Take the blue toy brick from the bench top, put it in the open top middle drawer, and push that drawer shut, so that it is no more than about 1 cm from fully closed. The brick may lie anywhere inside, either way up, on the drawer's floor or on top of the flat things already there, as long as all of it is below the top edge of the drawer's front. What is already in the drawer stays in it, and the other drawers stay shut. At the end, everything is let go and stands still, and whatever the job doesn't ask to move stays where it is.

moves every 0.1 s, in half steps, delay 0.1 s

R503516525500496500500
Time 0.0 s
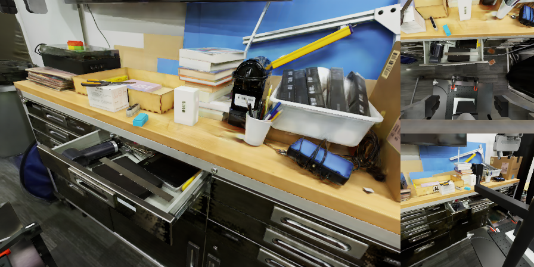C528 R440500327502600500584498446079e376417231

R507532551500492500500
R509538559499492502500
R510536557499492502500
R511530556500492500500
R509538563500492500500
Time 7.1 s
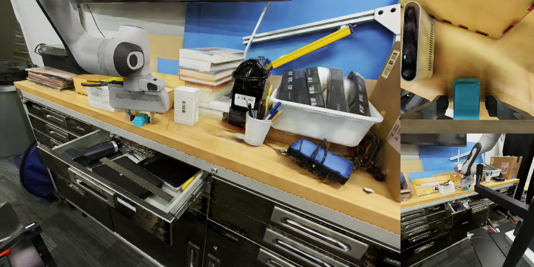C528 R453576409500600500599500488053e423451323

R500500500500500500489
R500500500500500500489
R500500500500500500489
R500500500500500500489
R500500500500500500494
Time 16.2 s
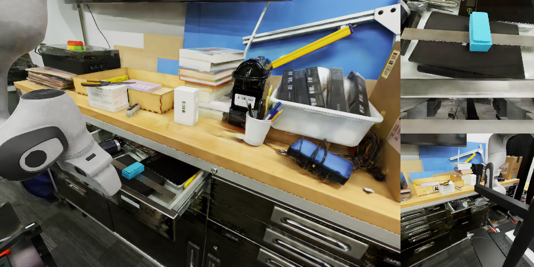C528 R435604353509598516587500450075e421456327

R535500558511500493500
R541500568514500492500
R543500572515500490500
R538500562514500492500
R535500558511500493500
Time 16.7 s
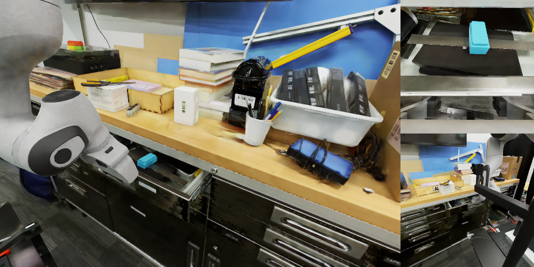C528 R444604368516595528587500450075e422461329

R536500561511500493500
R530500548509500493500
R530500551511500493500
R527500544509500493500
R526504546509500493500
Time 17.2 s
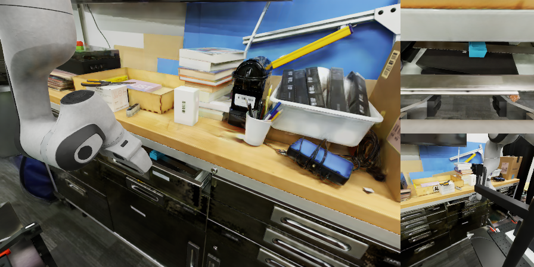C528 R451604381521591536587500450075e422466330

R518502532505500496500
R515502525505500496500
R512502519
R515502525505500496500
R514502523
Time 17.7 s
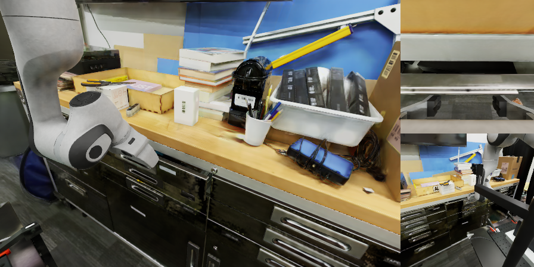C528 R455604387523589540587500450075e423469331

R512502519504500498500
R510502515
R510502515504500498500
R510502518
R510502515
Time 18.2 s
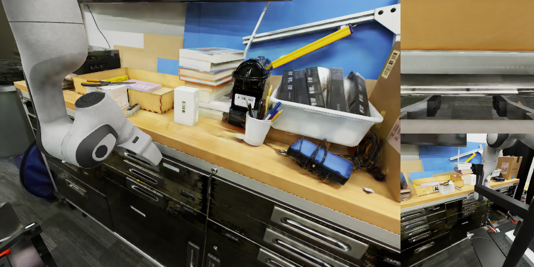C528 R457604391525587543587500451075e423471332

R507502509
R504502505
R502502504
R502502504
R502502504
R502502504
hold
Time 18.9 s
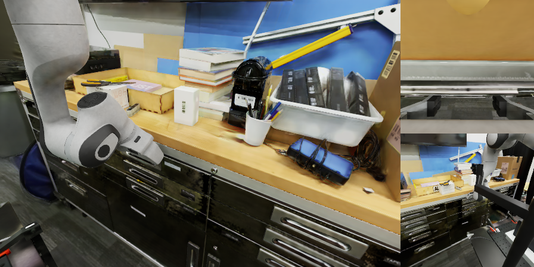C528 R458604393525587544587500451075e423472332

hold
hold
hold
R487488476496502502500
R473476451492502505500
R472474453492500505500
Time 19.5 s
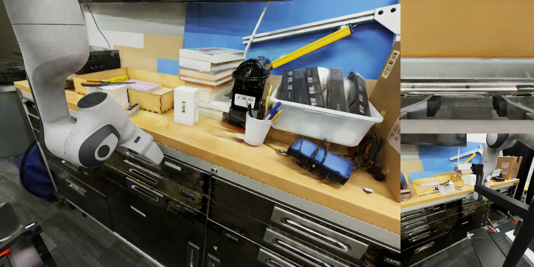C528 R457604391524587542587500450075e423470331

R470454452490500506500
R467444446486500508500
R463424436482500510500
R467418446485500510500
R484456472492500505500
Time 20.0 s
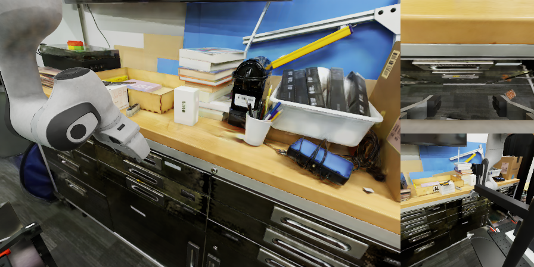C528 R450590378519593532587499450075e420453325

R493488489
R498508496
R498504499
R498496499
R497496498
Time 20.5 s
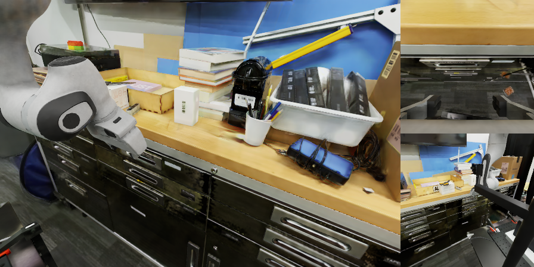C528 R448587375518594530587499450075e418447322

R497498498
hold
hold
hold
hold
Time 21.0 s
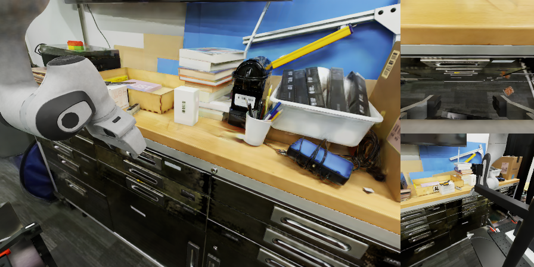C528 R448587375518594530587500450075e418447322

hold
hold
hold
hold
hold
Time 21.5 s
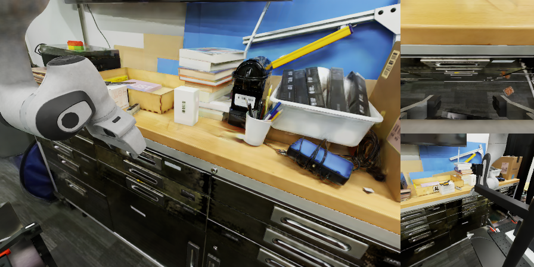C528 R448587375518594530587500450075e418447322

hold
hold
hold
hold
hold
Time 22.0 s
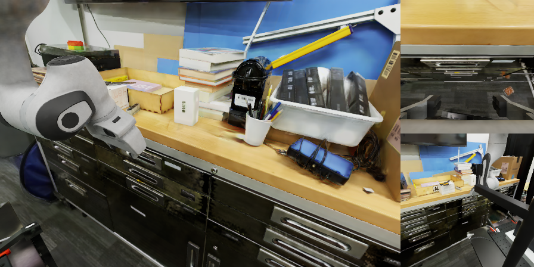C528 R448587375518594530587500450075e418447322

done
